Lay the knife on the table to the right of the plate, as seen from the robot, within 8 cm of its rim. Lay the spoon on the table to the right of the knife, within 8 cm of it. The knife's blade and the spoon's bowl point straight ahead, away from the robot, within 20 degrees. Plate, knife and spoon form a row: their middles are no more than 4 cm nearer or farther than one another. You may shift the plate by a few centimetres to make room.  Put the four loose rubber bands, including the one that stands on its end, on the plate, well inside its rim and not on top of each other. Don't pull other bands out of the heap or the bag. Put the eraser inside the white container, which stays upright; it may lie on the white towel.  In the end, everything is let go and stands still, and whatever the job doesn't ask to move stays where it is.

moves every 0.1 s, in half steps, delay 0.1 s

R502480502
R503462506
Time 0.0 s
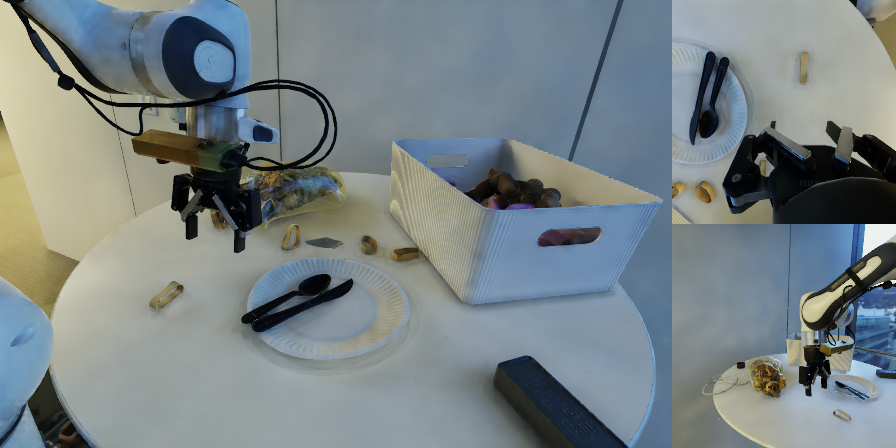C526 R454580384492599487407498537088e422464291

R508454503500502500500
R514450497500506498500
R536458475502514498500
R558468454504520496500
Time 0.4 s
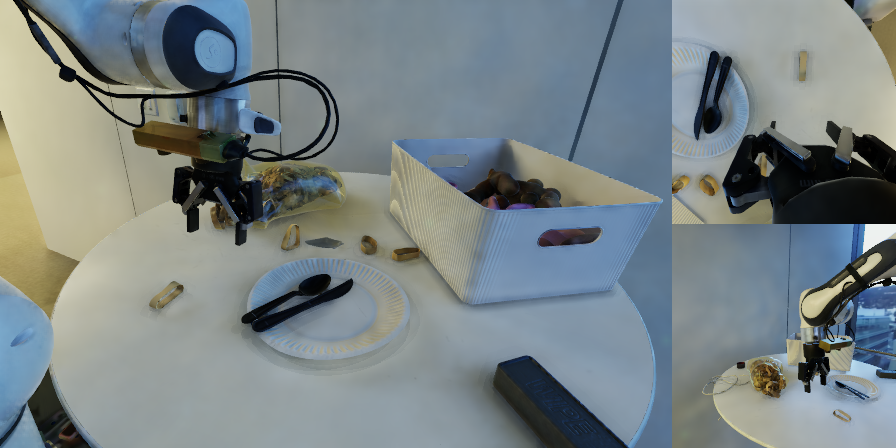C526 R454577385492599487407498537088e421464291

R576476437505526493500
R568482437503522494500
R566486434505522491460
R566490434505522491460
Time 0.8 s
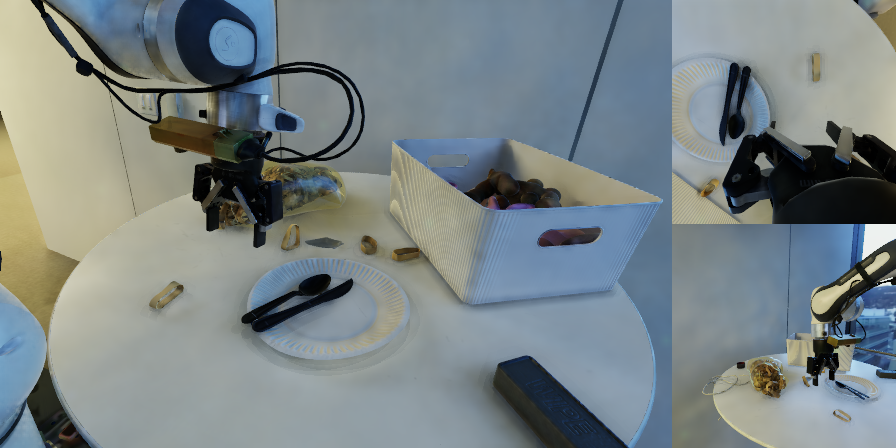C526 R464575379492599491412497547087e420465286

R574492431507526489460
R563492442507522489460
R565494442507522489460
R567494444507524489464
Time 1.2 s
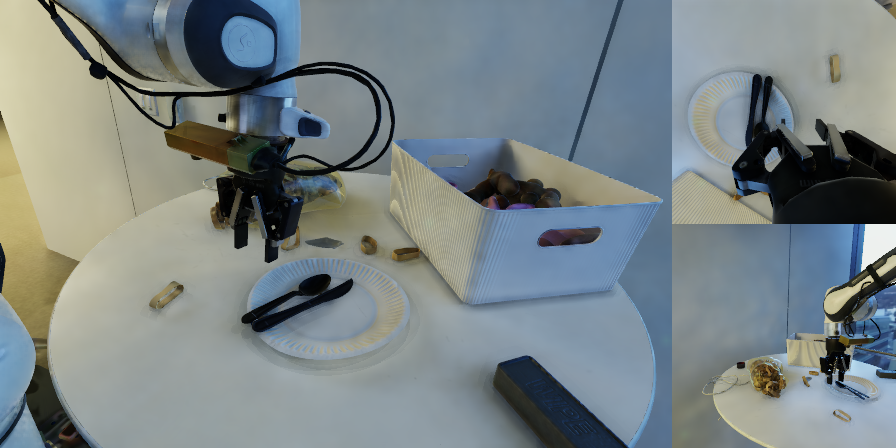C526 R474574371493600493417498556052e417466282

R571496441507524489474
R565496446507522489483
R556496453507520489493
R547496461507516489500
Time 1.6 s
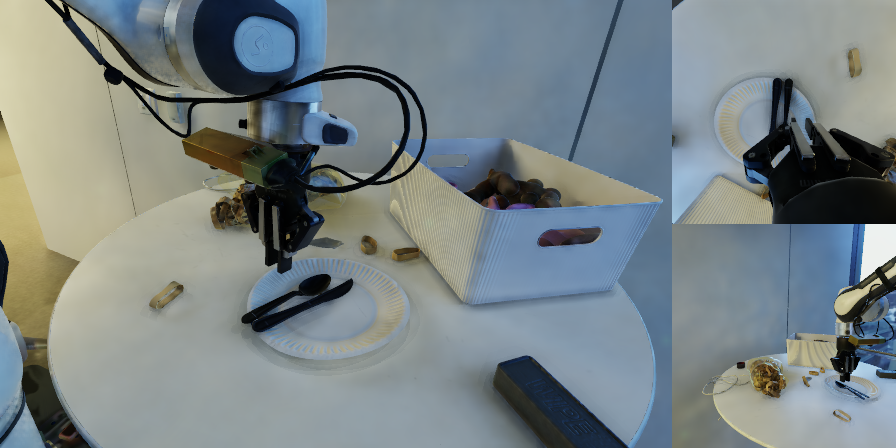C526 R483574364495600496424498565021e415467279

R539496468505514491500
R528496475503510492500
R524500480503510492500
R520504482503508492500
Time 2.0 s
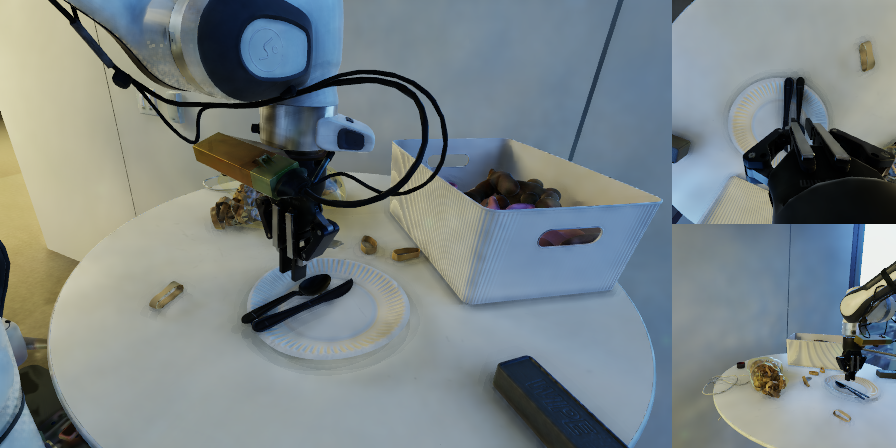C526 R488574360496600499428498569021e414468278

R520506480503508492500
R520506480501508494500
R520506480501508494500
R519506484501508494500
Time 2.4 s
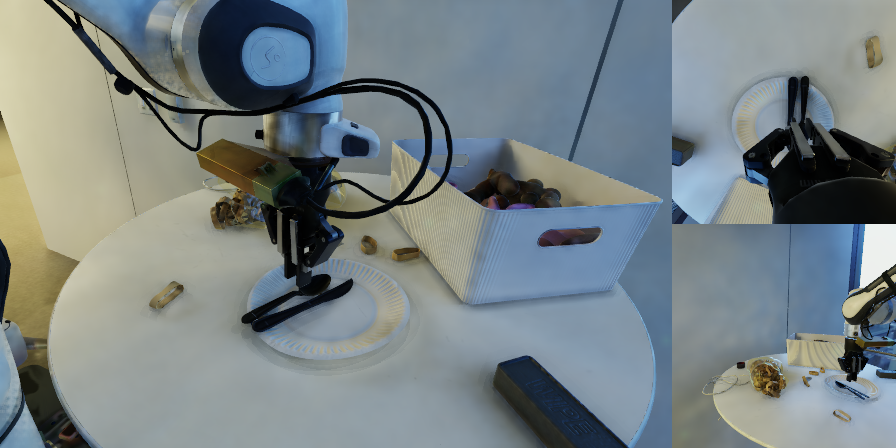C526 R490575358497600500429498571021e413468278

R515508487501508494500
R513506491501506494500
R511502491501504494500
R511500491501504494500
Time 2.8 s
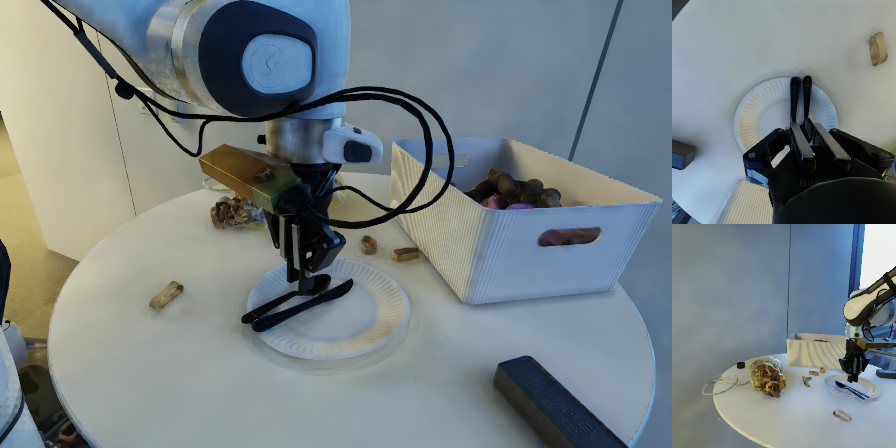C526 R490576358498600500431498572021e413468278

R511498491499504494500
R511498491499504494500
R507498493
R504498496
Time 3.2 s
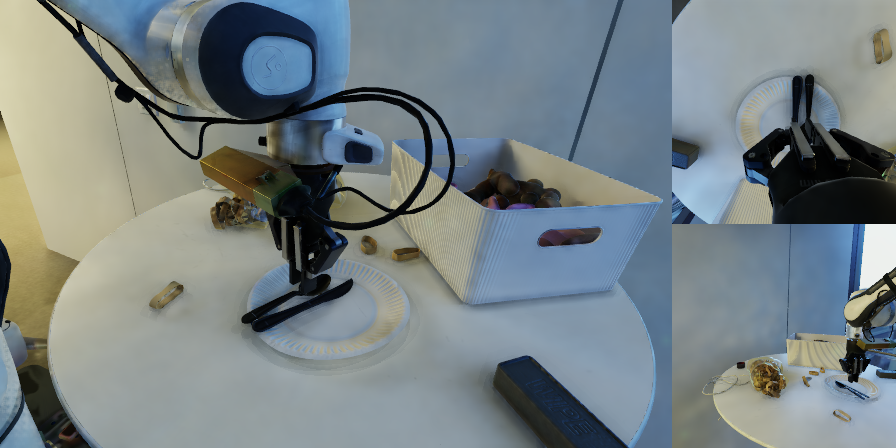C526 R491577357499600500432499573021e413468278

hold
hold
hold
hold
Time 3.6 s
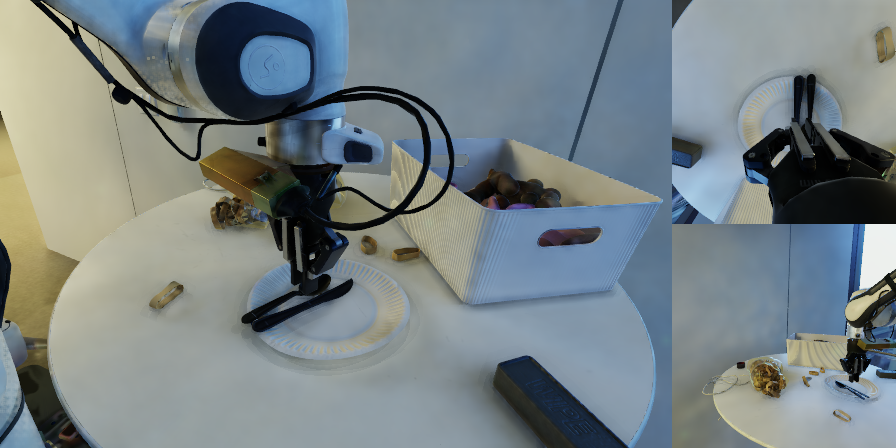C526 R492576357500600500432500574021e413468278

hold
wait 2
R500516500
R500528498500498500500
R500536498
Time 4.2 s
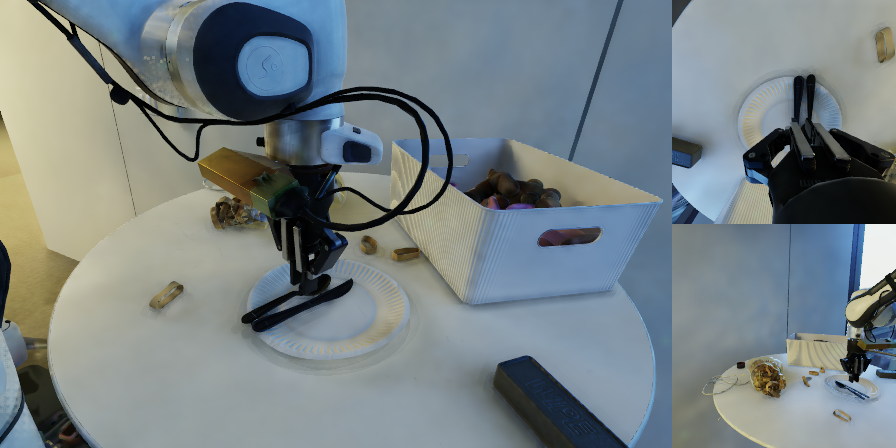C526 R492577357501600501432500573021e412468277

R500536498
R504532498
R506530499
R506528499498498502500
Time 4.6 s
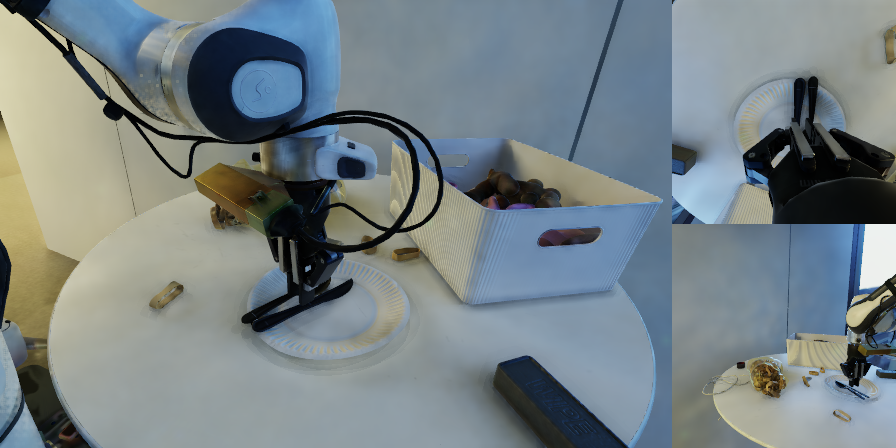C526 R491581356501600501432500573021e413468278

R506528499
R506528499
R508522499
R508516499
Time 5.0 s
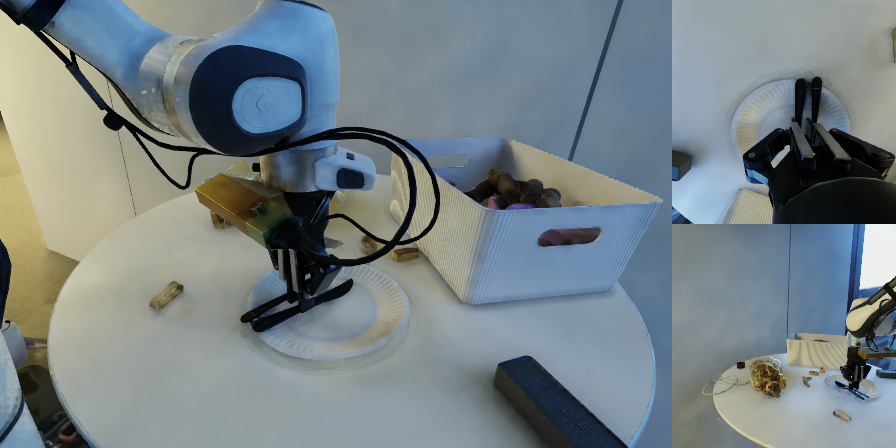C526 R490584356501600501432500573021e414467279

R508510499
R508506499
R508506501
R506506501
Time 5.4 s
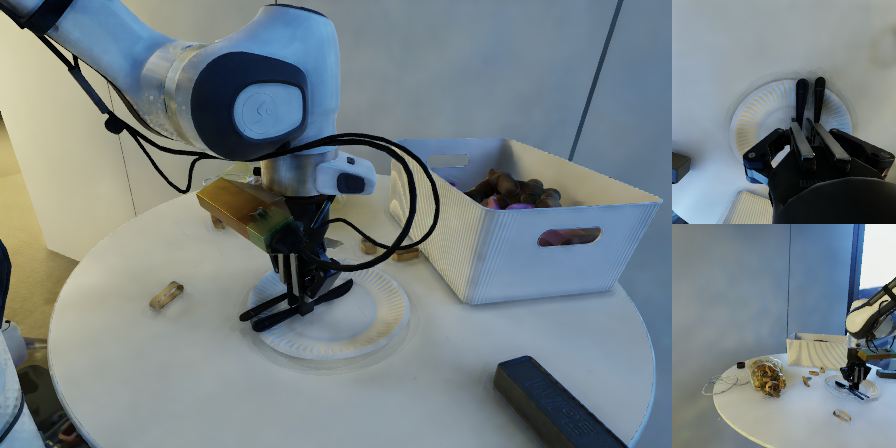C526 R491585356501600501432500573021e414467280

R506504501
R504500502
R504498504
R504496504
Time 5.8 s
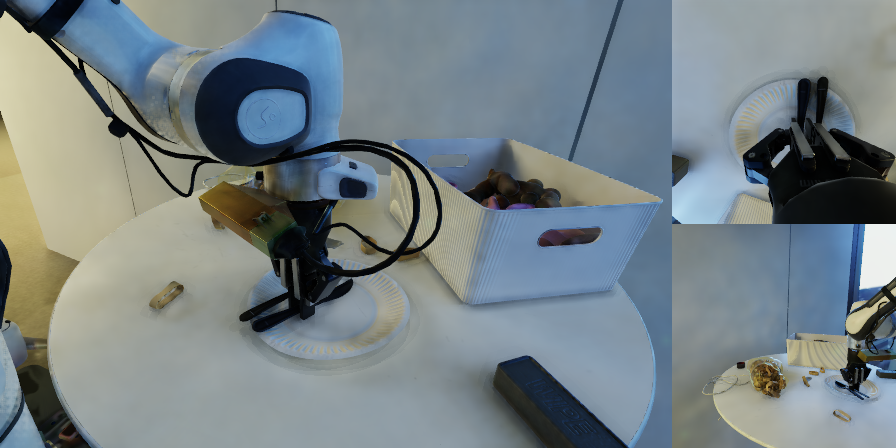C526 R491586355500600500432500573021e415467281

R502496504
hold
hold
hold
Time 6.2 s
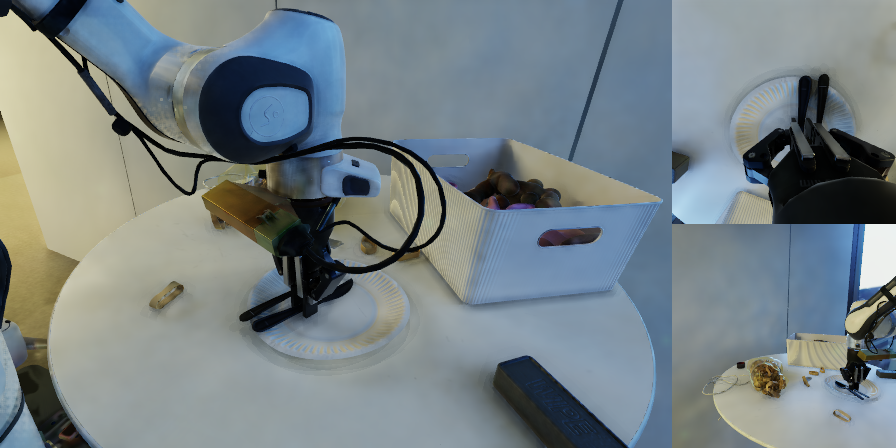C526 R492586356501600500431500572021e416467281

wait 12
R498498498500498500479
R498498498500500500479
R498498500500500500482
R498498500500500500488
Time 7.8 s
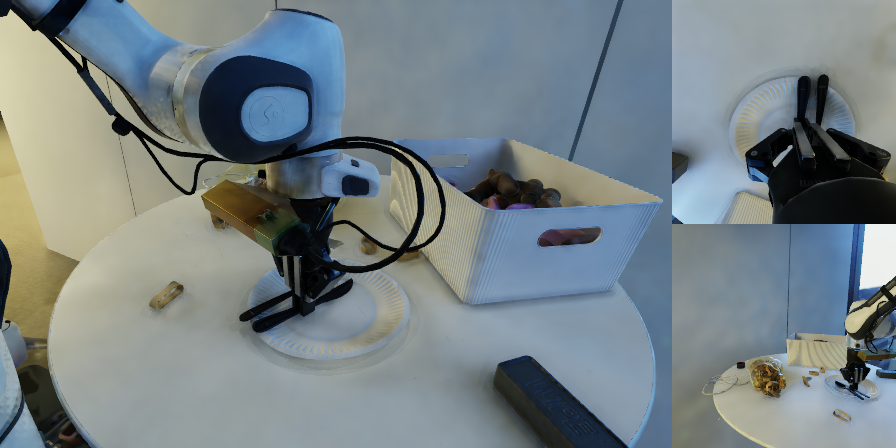C526 R492586356500600500431500572012e416467281

R498490500500500500488
R500482500500500500488
R500462500502498500490
R502444500502496500490
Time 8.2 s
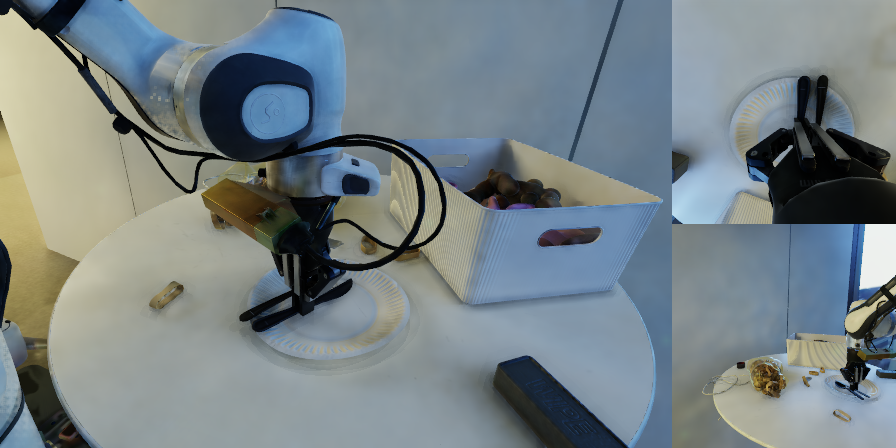C526 R491585356500600500431500572012e415467281

R514436497502492500490
R524436494502488498490
R549446483504484498490
R568458476502480500490
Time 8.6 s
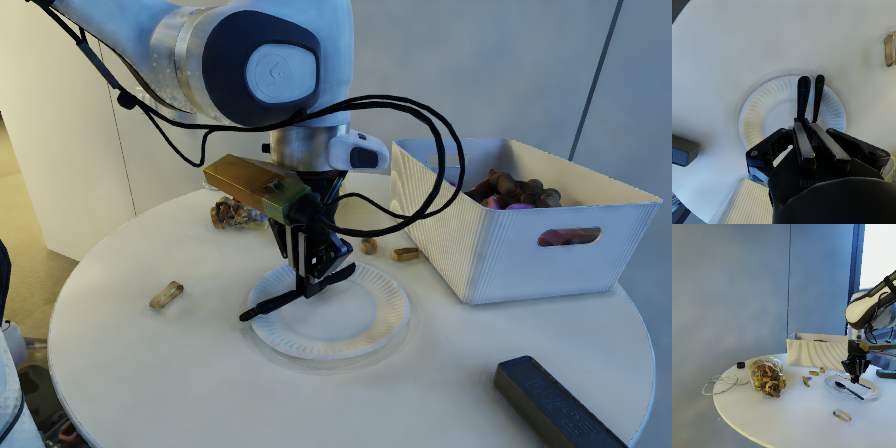C526 R494577356500600500428500569012e414467279

R587474466500478500490
R599486463498478498490
R605496464496476498490
R590504472494480499490
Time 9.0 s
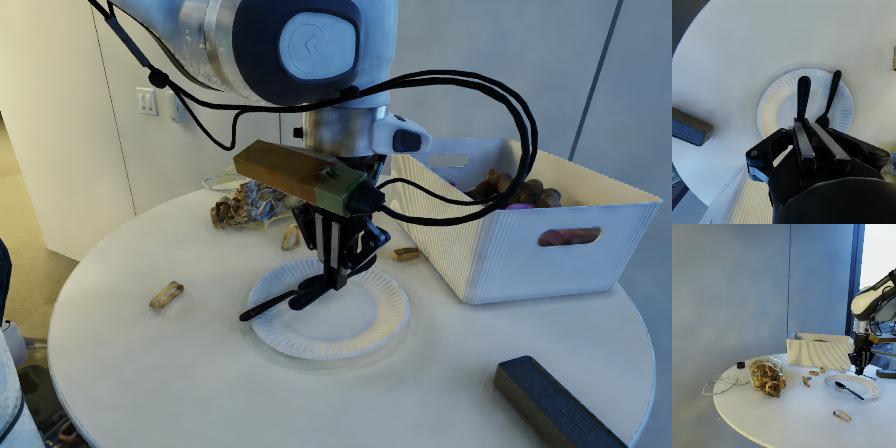C526 R504572351499600503421498561012e416467278

R592508471494480497490
R596510471494480497490
R605510468496478496490
R594508473496482496490
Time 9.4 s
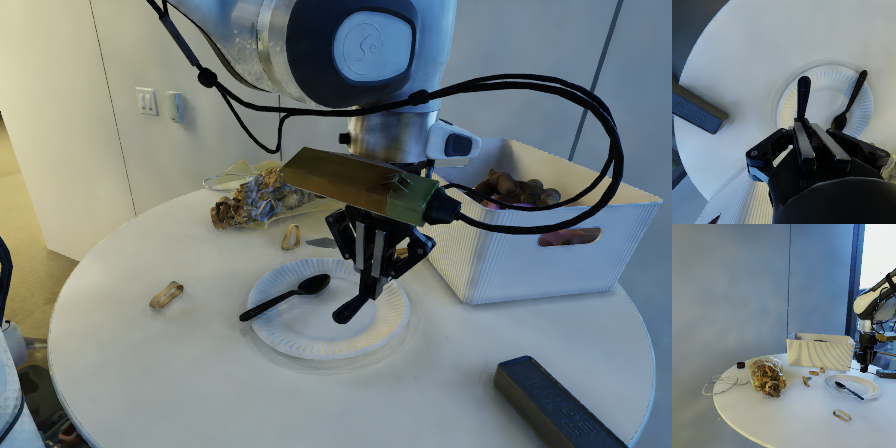C526 R515572347498600502415497553012e422466283

R587514480496484496490
R579520487498484496490
R572532491498484496490
R568540496500484496490
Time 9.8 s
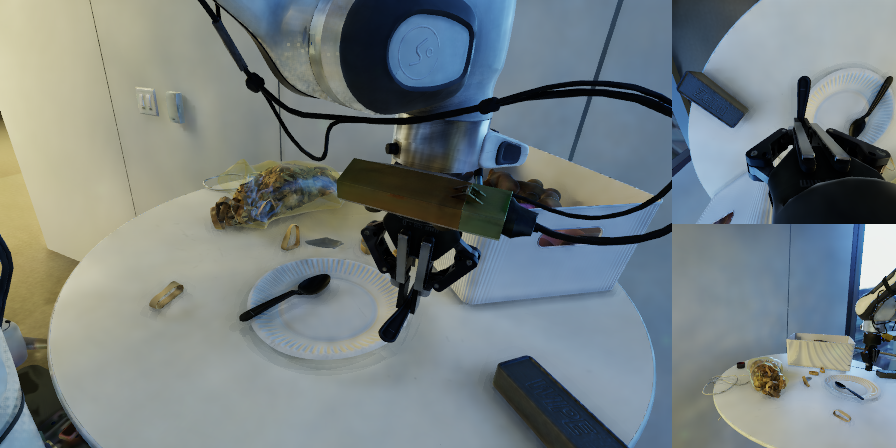C526 R525573342498600500411498546012e428465288

R554536501502488496490
R541538506502492496490
R529538511504496496490
R523536512504496496490
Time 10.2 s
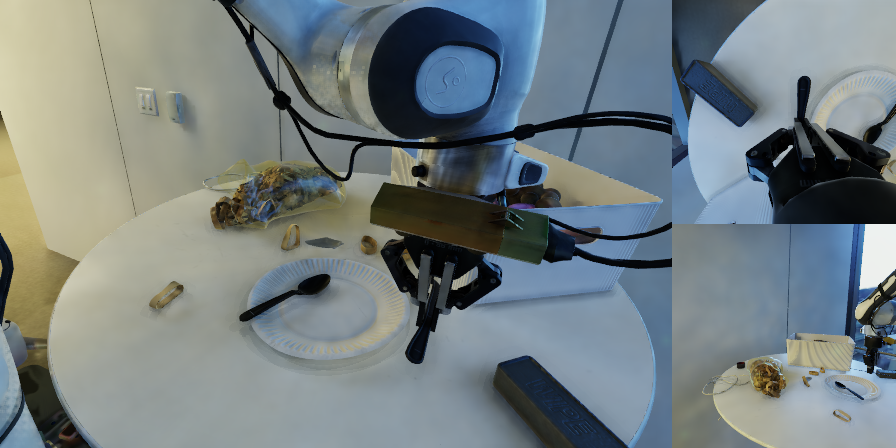C526 R530578340498600499409498541012e433465293

R519534510503498494490
R519532508503498494490
R515530509504498496490
R513530509506498495490
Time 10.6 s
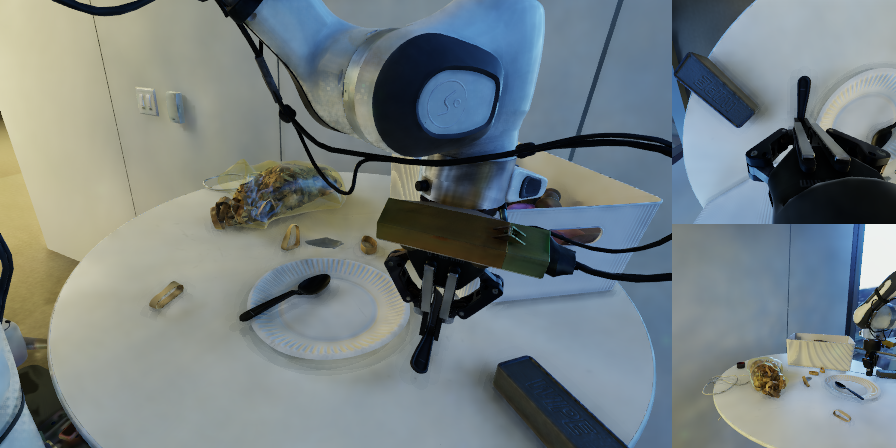C526 R532582341498600498408499540012e436465296

R511530507506498495490
R511526507506498495490
R509522507504500496490
R509516507503500494490
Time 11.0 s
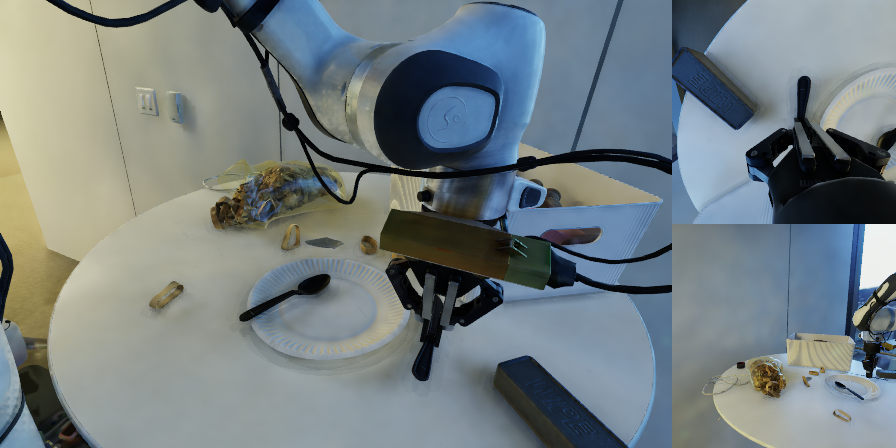C526 R532584341498600499408498539012e437465298

R509514507505500493490
R507512507505500493490
R507512507506500495490
R505510506
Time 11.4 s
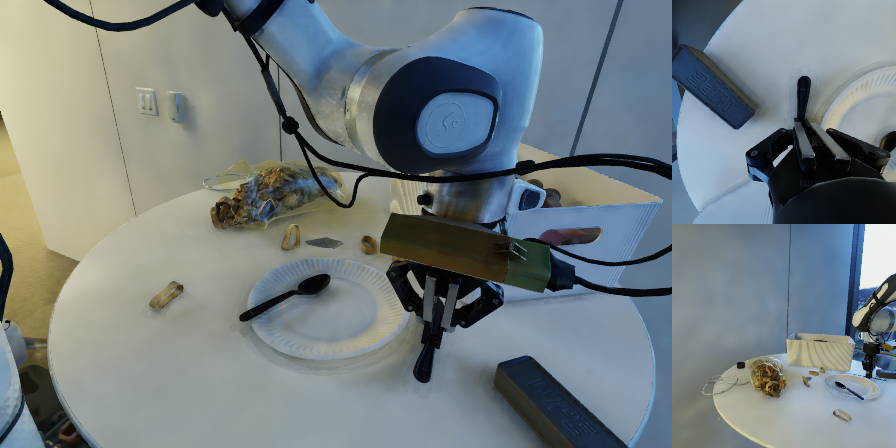C526 R533585341498600499408499538012e437465298

R502506504
hold
hold
hold
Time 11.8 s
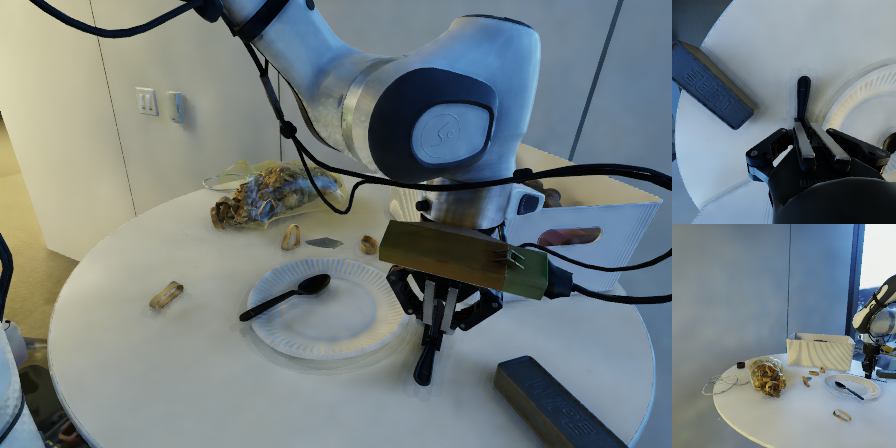C526 R533586341500600501408500538012e438465298

hold
hold
R500498500500500500514
R500498500500500500512
R500468500500502500512
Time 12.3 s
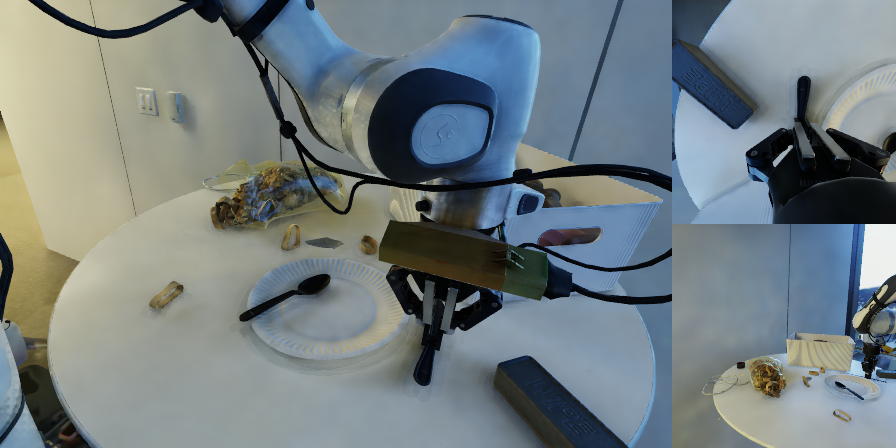C526 R533586342500600501408500538016e437465298

R498440500500504500500
R486424505500508500500
R471416507498512500500
R445424513496516500500
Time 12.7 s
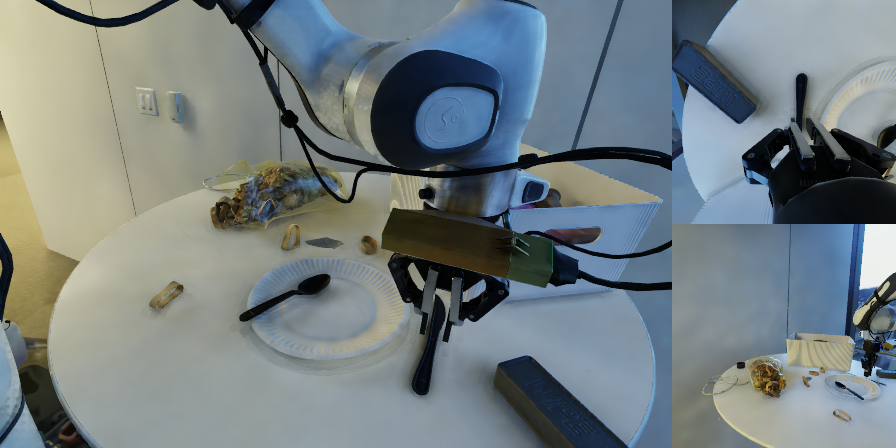C526 R533582343500600503408499539024e436465296

R423434515494520501500
R407452519494522501500
R397468518494522501500
R393480514494524501500
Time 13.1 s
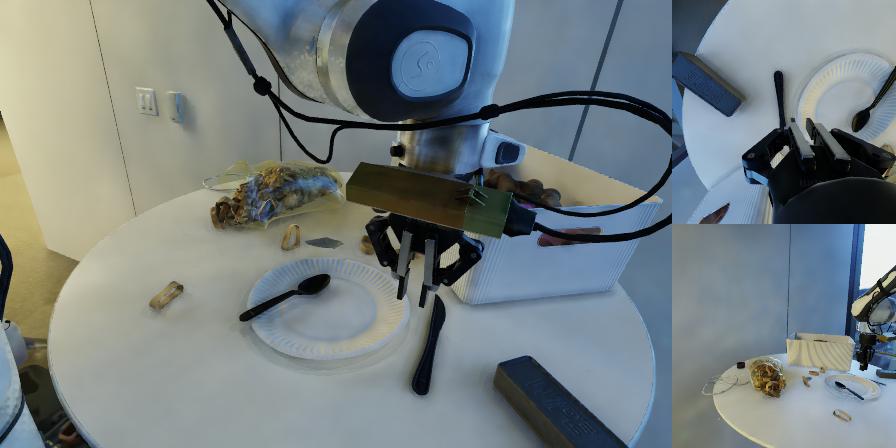C526 R525574349500600504411498546024e429465290

R410484502492520499500
R412486502492520499500
R410488502492520499500
R404488507492522499500
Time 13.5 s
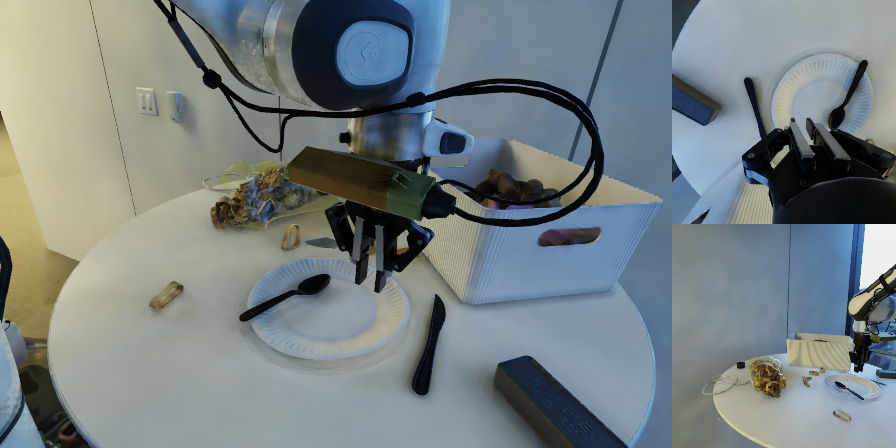C526 R512573354499600504416497554024e423465285

R418490502494520497500
R414490504494520497500
R410492506494522499500
R412494508494522499500
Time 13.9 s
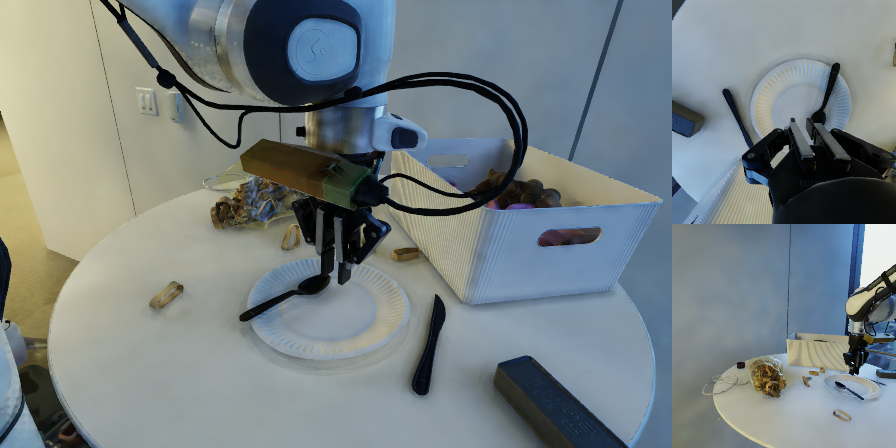C526 R501573357500600503420498560024e418466281

R416500508496520498500
R424506507496520500500
R438520502496520500500
R452528498496518500500
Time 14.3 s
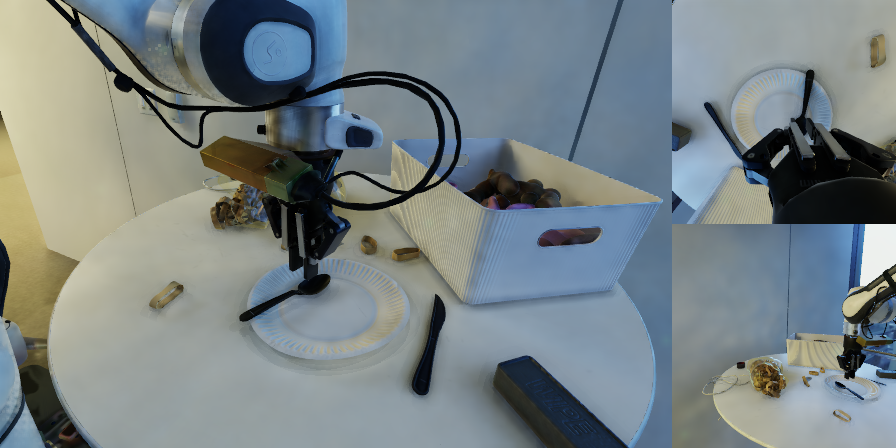C526 R490574361500600502425498566024e414468278

R469524495498514498500
R484526496498510496500
R491524495500508496500
R495524494498508496500
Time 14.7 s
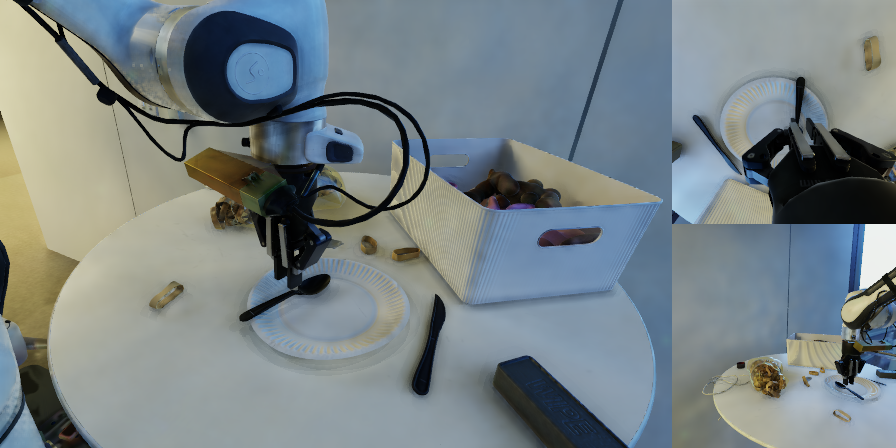C526 R486578361499600501427498568024e413468277

R497524494498508496500
R500524496498508498500
R502524496498506498500
R504524496496506498500
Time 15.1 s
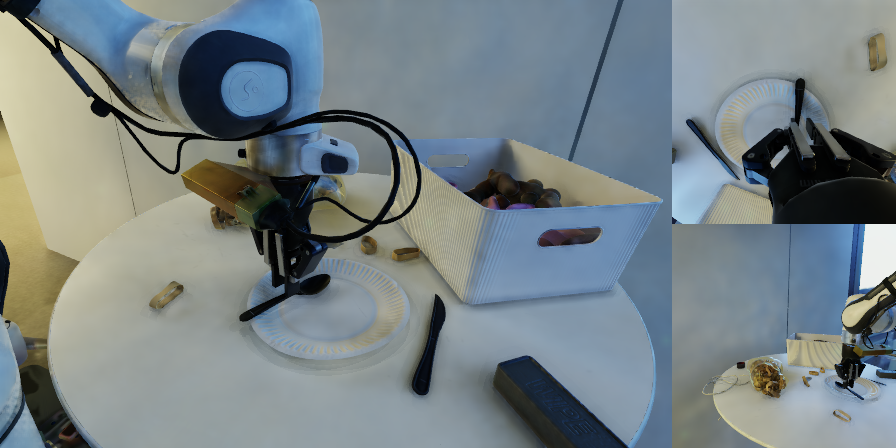C526 R485581361499600502428498569024e413468278

R504524496496506498500
R504518496496506498500
R504512496496506498500
R504506496498506498500
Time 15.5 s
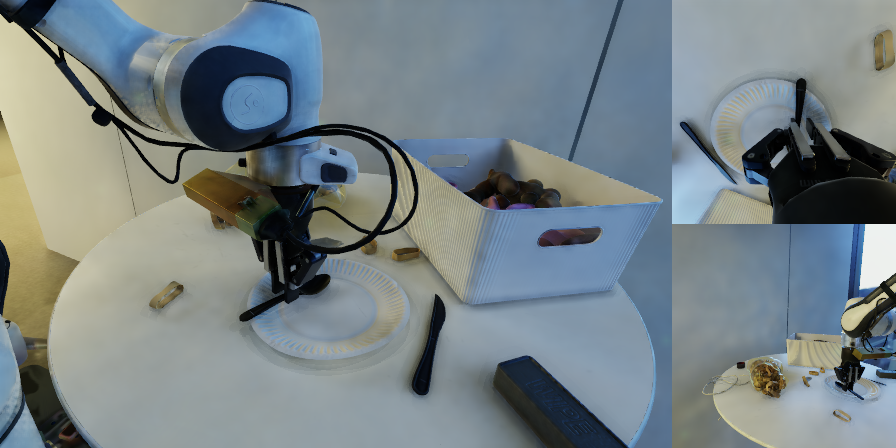C526 R485584361499600502427498569024e414467279

R504504496498506498500
R503502494498506498500
R503504494498506498500
R503502494498506498500
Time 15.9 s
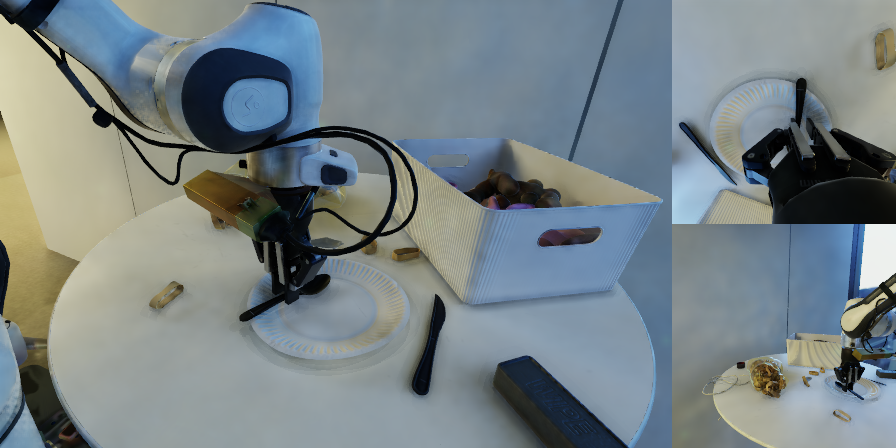C526 R485584361499600502428498569024e415467279

R503502494
R506502495
R506500495
R506500495
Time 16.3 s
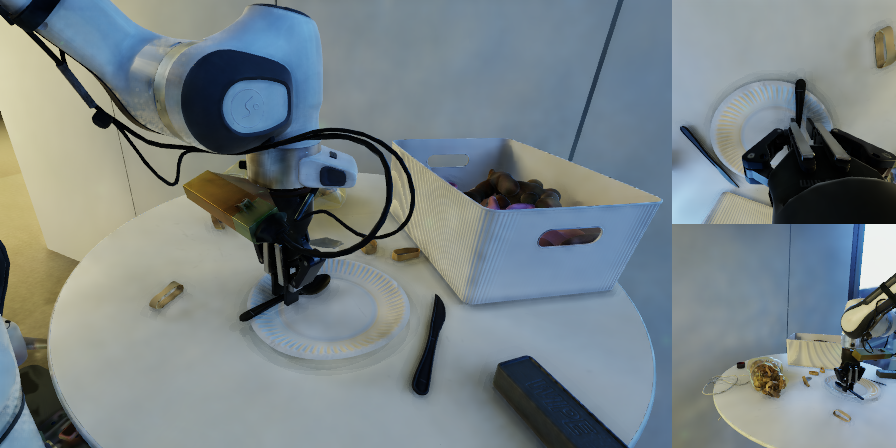C526 R485585361499600502430498571024e415467279

R504500498
hold
hold
hold
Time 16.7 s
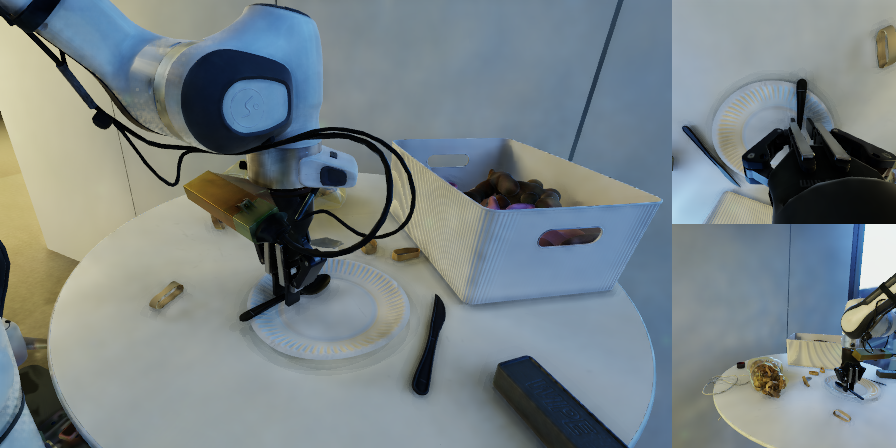C526 R485585361500600501430499571024e414467280

hold
hold
R500500500500500500476
R500500500500500500476
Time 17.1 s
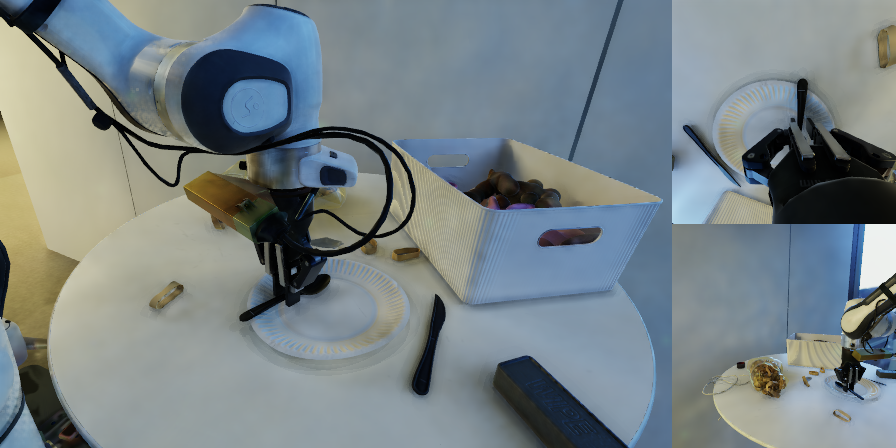C526 R485585361500600501430500571022e414467280

R500498500500500500479
R500498500500500500489
R500492500500500500490
R500484500500500500490
